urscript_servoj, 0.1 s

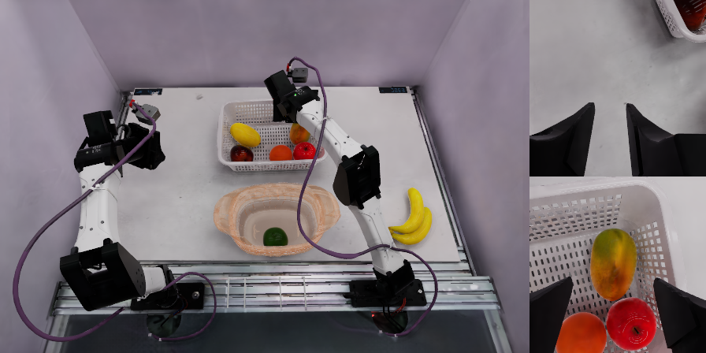R joints 31 141 141 -56 34 29, 530 -81 136, 68 -25 -69, -21 -97 15, 83. L joints 15 75 70 -43 29 28, 339 327 215, 69 -32 -65, -42 -91 1, 35. Camera -172 19 959, 50 1 -86, -1 -100 -2
servoj([0.5379, 2.4640, 2.4592, -0.9853, 0.5990, 0.5082]) # right
rq_move(2) # right
servoj([0.2668, 1.3163, 1.2250, -0.7533, 0.5092, 0.4886]) # left
rq_move(149) # left

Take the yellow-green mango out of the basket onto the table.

servoj([0.5345, 2.4970, 2.4611, -0.9250, 0.6526, 0.5266]) # right
rq_move(0) # right
rq_move(150) # left
